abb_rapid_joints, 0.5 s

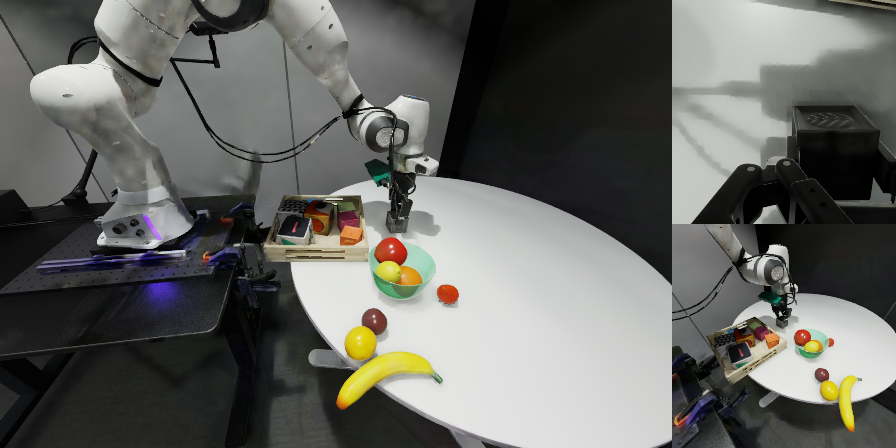R joints -3 46 5 -96 -7 142 7, 674 14 45, 0 0 -100, 2 100 0, 54. Camera 394 -641 478, 11 82 -56, 99 -13 0
MoveAbsJ [-3.4,46.3,5.0,-96.1,-6.6,142.2,7.1], vmax, fine, tool0;
g_MoveTo 54.2;

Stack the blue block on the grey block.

MoveAbsJ [-3.4,46.0,5.0,-97.3,-6.7,143.0,7.3], vmax, fine, tool0;
g_MoveTo 67.0;
